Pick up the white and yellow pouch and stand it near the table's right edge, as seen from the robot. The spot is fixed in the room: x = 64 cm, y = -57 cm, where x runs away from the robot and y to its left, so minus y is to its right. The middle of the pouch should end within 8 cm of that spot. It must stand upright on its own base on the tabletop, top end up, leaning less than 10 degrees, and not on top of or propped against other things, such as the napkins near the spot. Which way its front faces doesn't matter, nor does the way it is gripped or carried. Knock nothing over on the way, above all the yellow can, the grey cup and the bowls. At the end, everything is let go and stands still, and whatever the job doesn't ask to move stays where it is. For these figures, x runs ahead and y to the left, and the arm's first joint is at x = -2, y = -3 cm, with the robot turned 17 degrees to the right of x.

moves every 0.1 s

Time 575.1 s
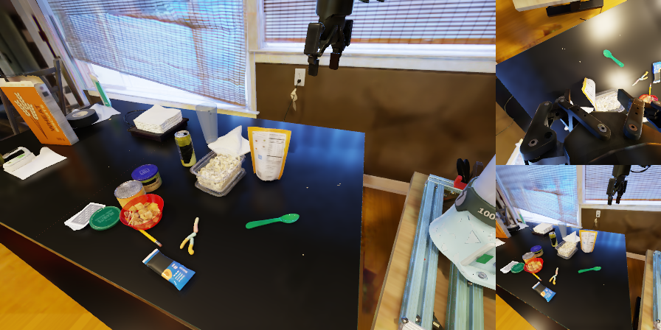C536 R547539392498600498425497434088e626443307

R494507505501497502500
R489515511503494504500
R479528519506487509500
R473539525507481512500
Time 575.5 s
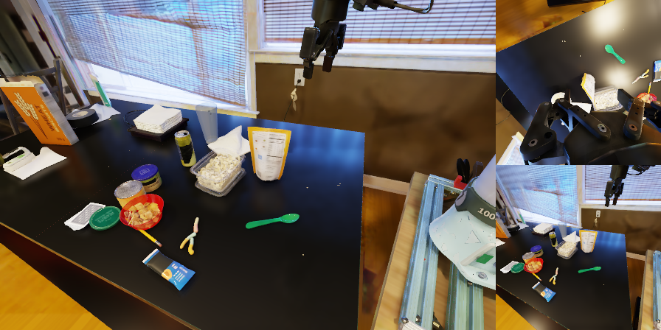C536 R543542396493600502430497428088e624443309

R471546526508476516500
R470547526508473518500
R470548525507472519500
R470548525507472520500
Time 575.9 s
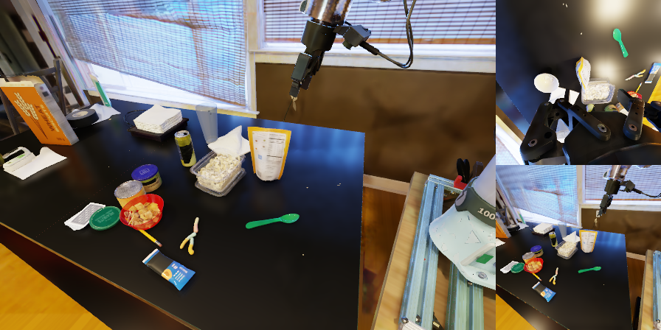C536 R533556404473596505452491413088e618442318

R471548523506475517500
R473548522506478515500
R478541519505485509500
R481533517505490504500
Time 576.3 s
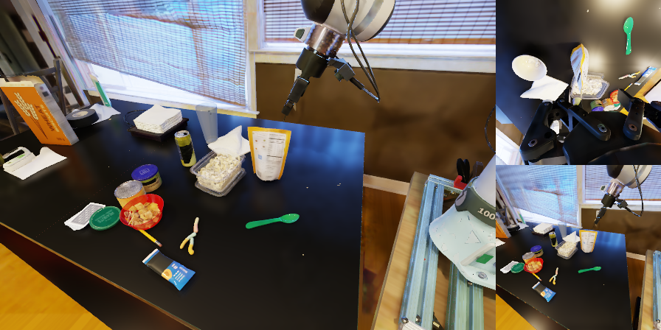C536 R526569407458591501472488405088e608443329

R487519515504495501500
R491508511503497501500
R495501509502498501500
R498497508
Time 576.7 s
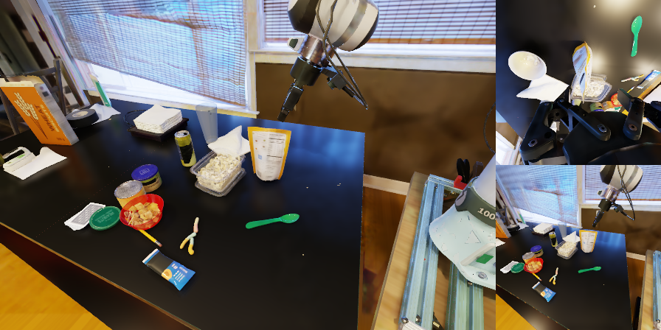C536 R523574409459591501475490404088e601444331

R499496506
R499497505
R499498503
hold
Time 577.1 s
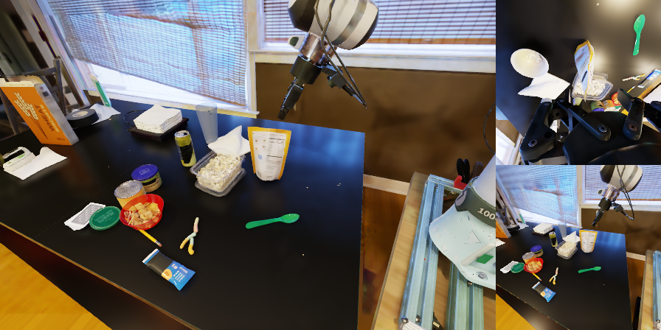C536 R523573411458591502475491404088e601444332

hold
hold
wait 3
R496510500
R492518500500501500500
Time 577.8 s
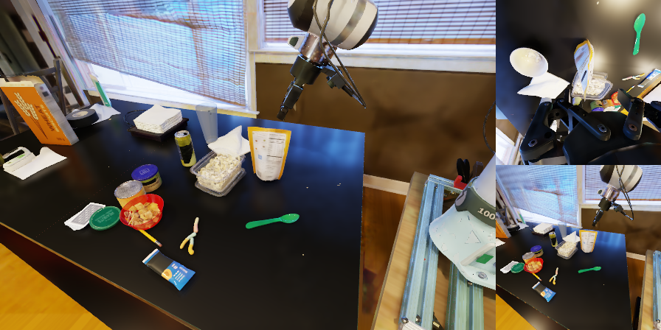C536 R523573410457590502476490403088e601444332

R487531501
R483541502
R481544504502501498485
R481544506502501497485
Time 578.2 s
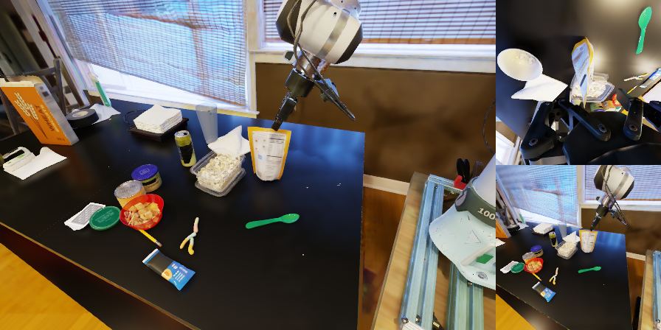C536 R518583409455589501475488404080e590447335

R484538506502501497487
R486532506502501497500
R490523506
R493516505
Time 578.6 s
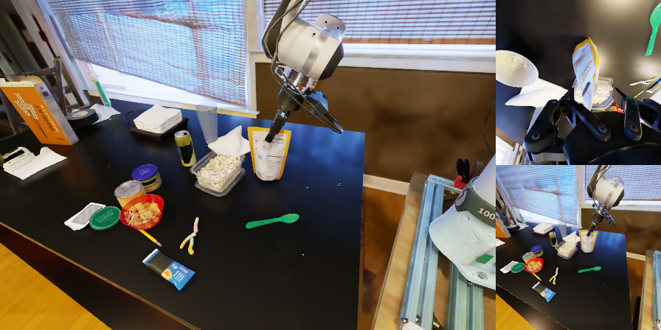C536 R514592410457590501475489404073e580451338

R496509505502500499460
R499504504501500500460
R500501503501501500460
R501500502501501500460
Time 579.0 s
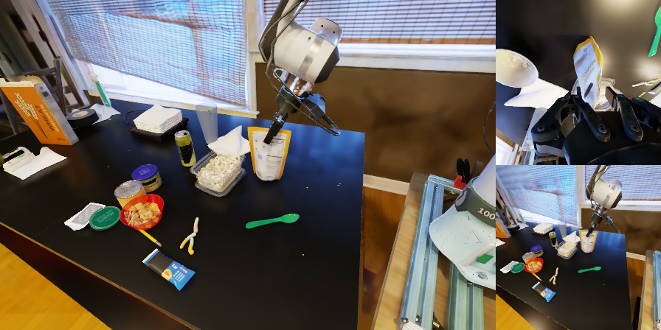C536 R514593411458591502475490404045e578453338

R501500501501501500460
R501500501501501500461
R501500501501501500471
R501500500500500500480
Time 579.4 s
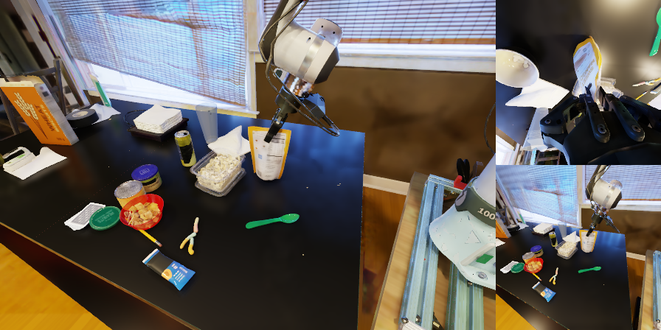C536 R514593411458591502474490404019e578453339

R501500500500500500482
R501500499500500500482
R501500499500500500482
hold
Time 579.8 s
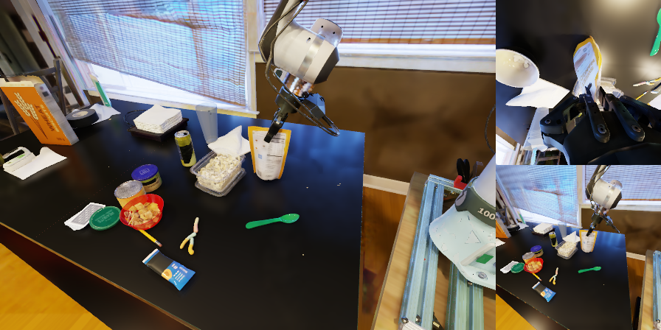C536 R514593411457590503474491404019e578452339

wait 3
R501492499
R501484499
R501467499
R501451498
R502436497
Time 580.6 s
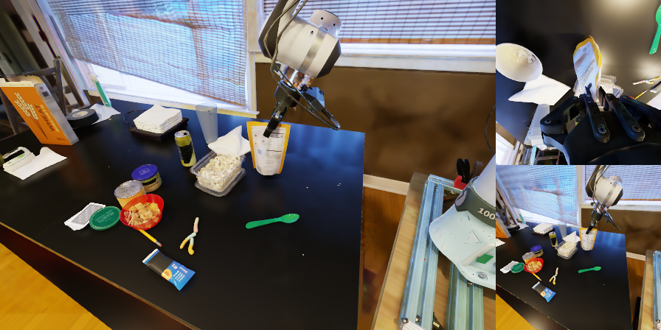C536 R513587413459591504475492404018e582451337

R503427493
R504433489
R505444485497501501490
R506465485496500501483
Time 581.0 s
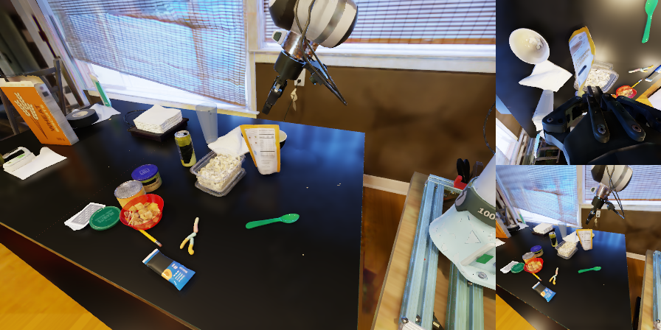C536 R512570415457590506474494404010e594445333

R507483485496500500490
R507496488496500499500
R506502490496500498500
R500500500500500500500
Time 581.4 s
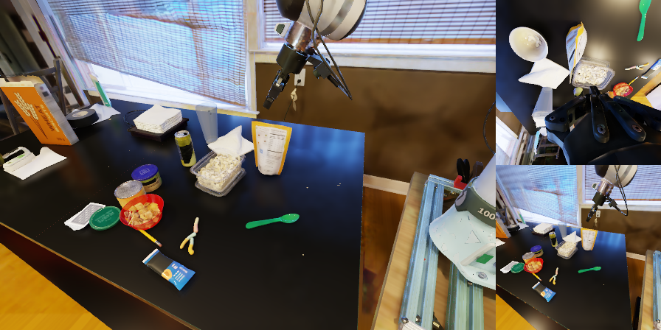C536 R513565413456590505475493403001e599444331

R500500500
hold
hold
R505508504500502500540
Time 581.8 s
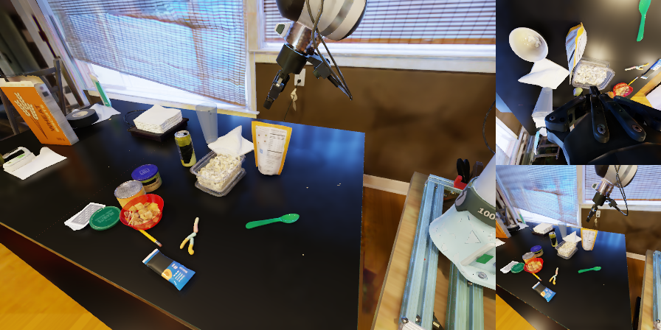C536 R513565413456590505475493404002e599444331

R511517507499504500540
R519532512499508499540
R524545516498511498540
R518552517499512497540
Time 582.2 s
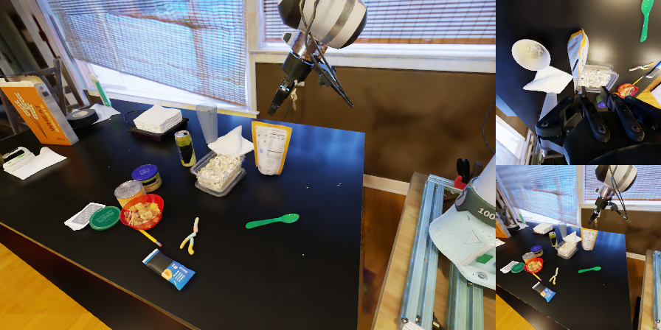C536 R518572414455589507467490406037e596445333

R510555516499511497540
R498550514500507497540
R488544514501503497537
R483535514501501498512
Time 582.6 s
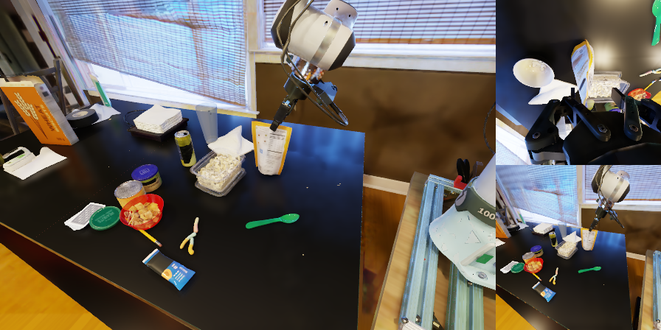C536 R520586416458590508460490409075e586449337

R483530514
R486523513501501500493
R489517511
R492511510501500500460
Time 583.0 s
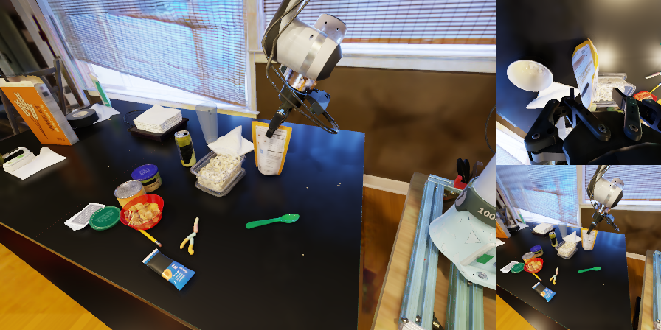C536 R517592417459591508460490409071e579452339

R493506508501500500460
R494504507501500500460
R495503506501500501460
R495503505501500500460
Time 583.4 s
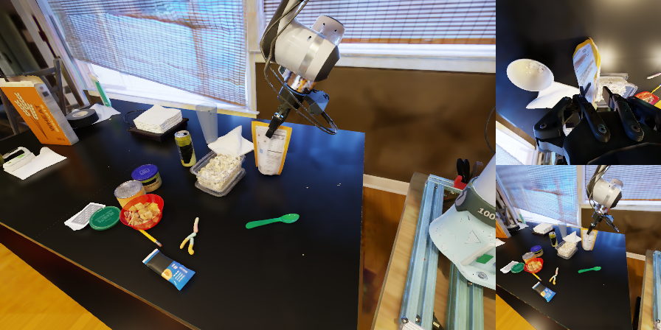C536 R516592418459591508460490409034e578453340

R496504505501500500461
R496503505501500500471
R497503504501500500481
R500504503501500500485
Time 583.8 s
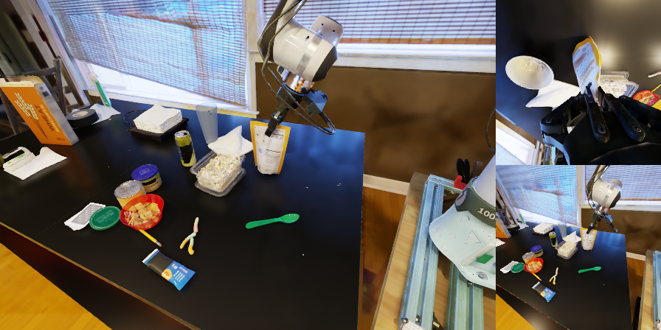C536 R515592419458590509460491409016e577453340

R501504502500500499485
R502504501500500499485
R502504500
R502504500
R502504500
R502504499
R502504499
R502504499
R502504499
R502504499
R503504499
R503504499
R503504499
R503504499
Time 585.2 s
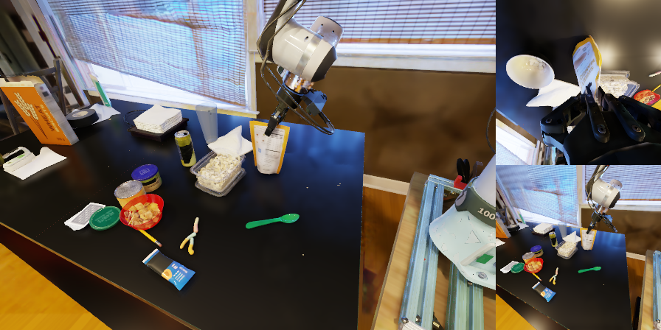C536 R515592419458590509460491409016e577454341

R503504499500500499521
R503504499500500499521
R503504499500500499521
R501502498500500499512
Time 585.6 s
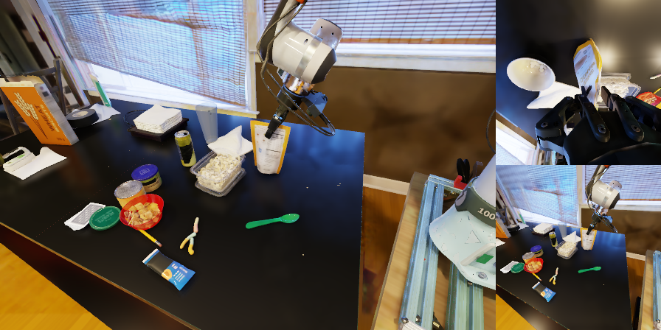C536 R516594419459591509460491409035e576454341

R499497499
R497494500
R497493500
R499494499
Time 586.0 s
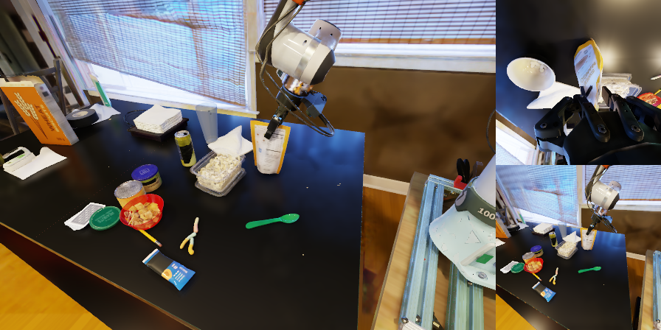C536 R515594420459591510460492409037e576455341

R500495498
R501496497
R501496497
R501497497
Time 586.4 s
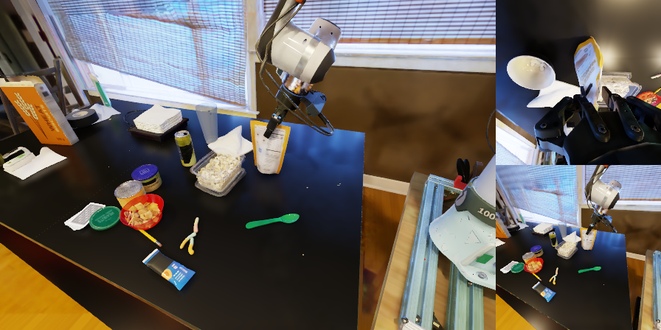C536 R515593420459591510460492409037e576454341

R501503497499501500505
R502508497499500500505
R501512497
R500514498
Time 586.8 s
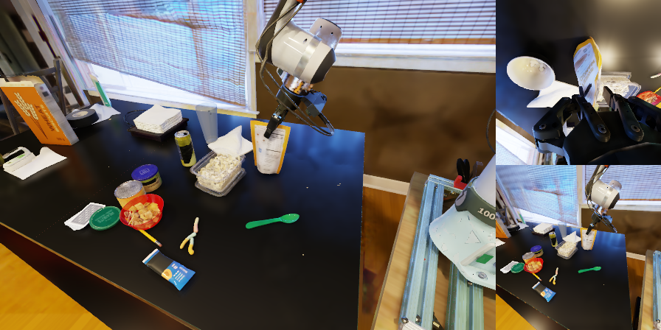C536 R515593419459590510460491409042e576454341

R499513499500500500460
R500512500500500500460
R500510502500499500461
R500509503500499500472
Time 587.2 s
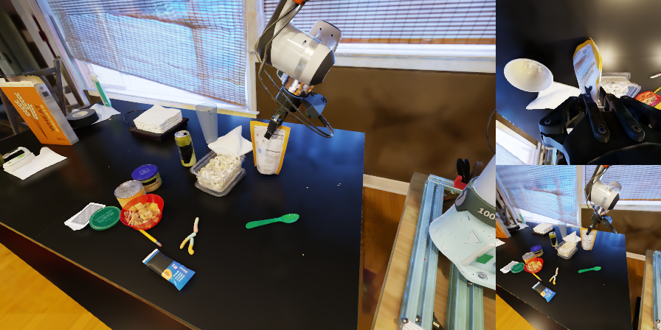C536 R515594418458590509459491409020e576455341

R500509503500499500480
R500509503500499500480
R500508503500499499480
R500508503
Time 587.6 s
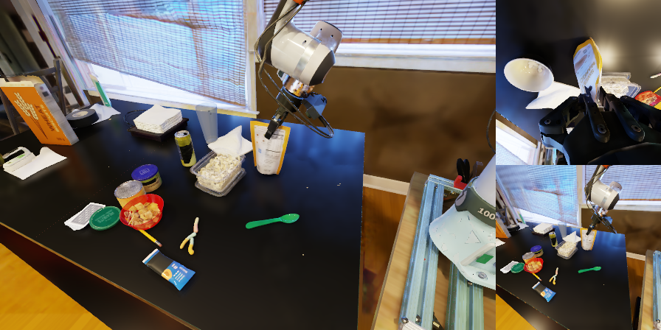C536 R515595419458590510459491409020e576455341

R500508502
R500508501
R501508501
R501503501
R501498501
R501489501
R501480501
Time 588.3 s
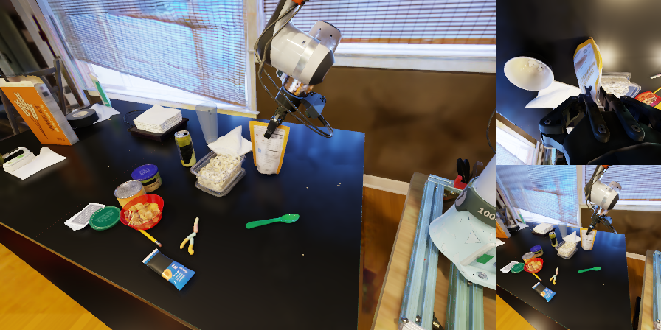C536 R515594419458590509460491409020e576455341

R501481500
R501481500
R501483498
R501485497
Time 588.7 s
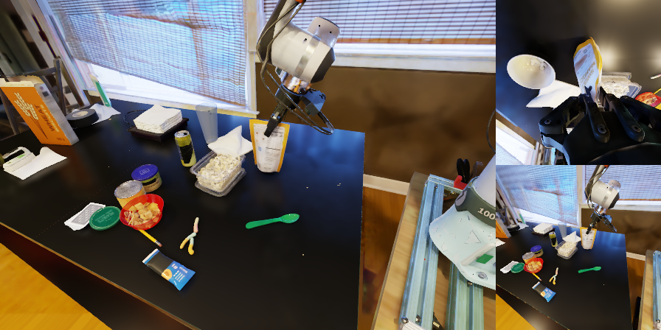C536 R515593420459591509461492408020e576454341

R501486497
R501487497
R501488496
R501491494
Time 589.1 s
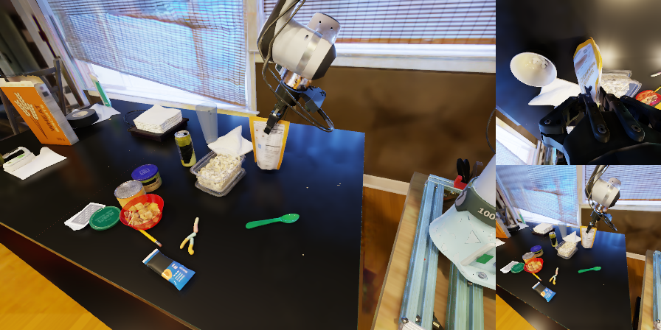C536 R515590421459591510460492409020e578453340

R501495494
R501499495
R501501498
R501502500
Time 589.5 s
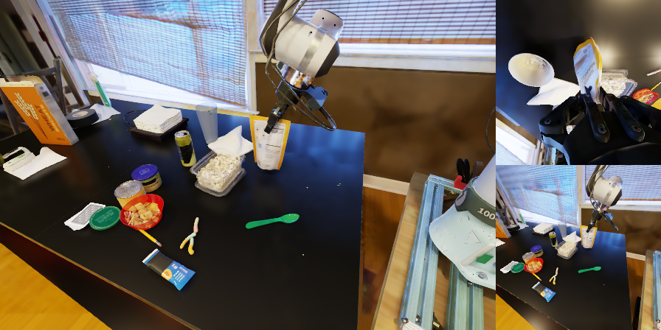C536 R515589419459591509460491409020e579452339

R500502502
R499502502
R499501502
R499501502
R499501502
R499501502
R499501502
R499501502
R499501502
R499501502
R499501502
R499501502
R499501502
R499502502
R500502501
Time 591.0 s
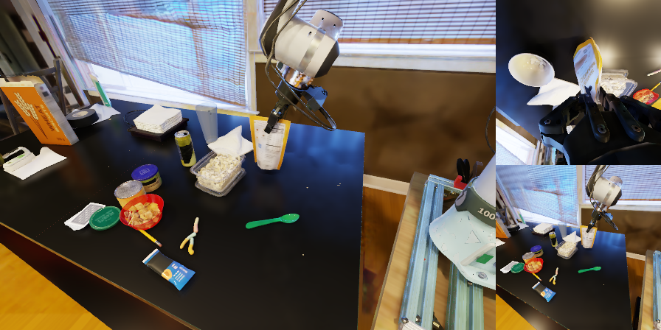C536 R515589419459591509460491409020e579452339

hold
hold
hold
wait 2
R500489500
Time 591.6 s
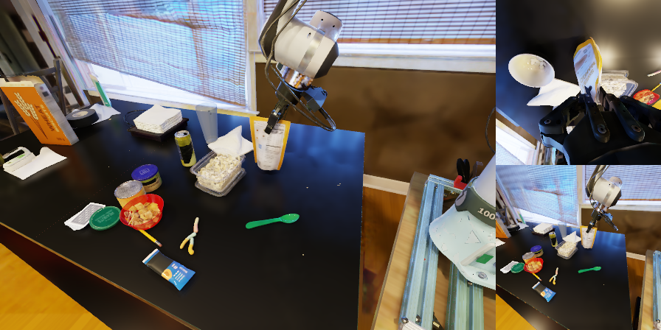C536 R515590419459591509460491409020e579452339

R500479500
R500460502
R500443503
R498437516499502503490
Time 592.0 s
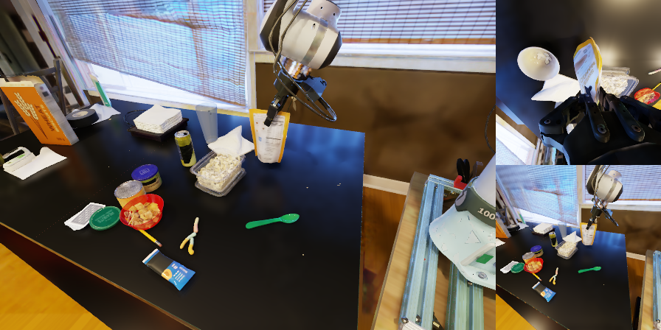C536 R515582423461592510460493408020e582451338

R497438528499503504490
R496456545498503503490
R496475559498503501490
R494491569498504500490
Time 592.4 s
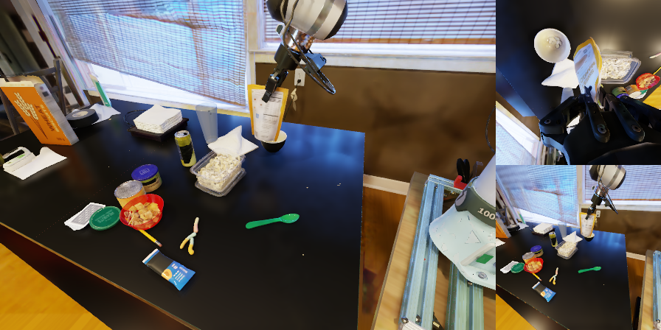C536 R514567436457590511459491409020e587449339

R493503576499504498490
R489509579499503498490
R486511581499503498490
R483510582499503499490
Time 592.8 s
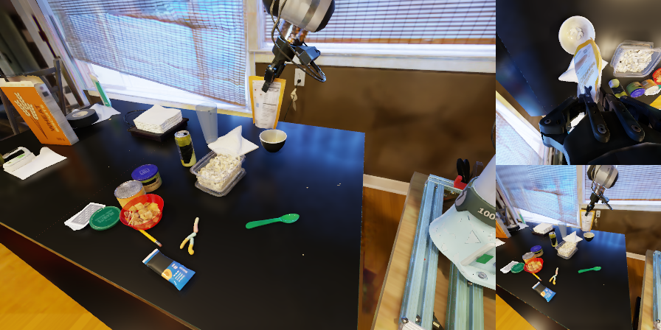C536 R515566458459591512456492411020e578457349

R481508582499504500490
R480507582499504501490
R478507581499504502490
R478513579498503502490
